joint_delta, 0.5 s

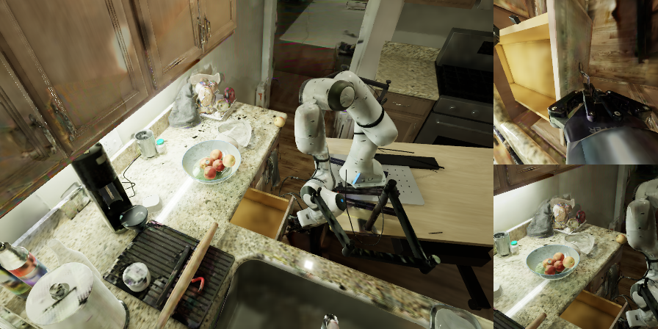R joints 14 43 32 -139 -112 132 72, 308 280 -121, 48 -15 -87, -83 25 -50, 9. Camera 439 1014 1027, 8 -71 -70, -99 -11 0

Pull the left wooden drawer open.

R496459528467548518496516
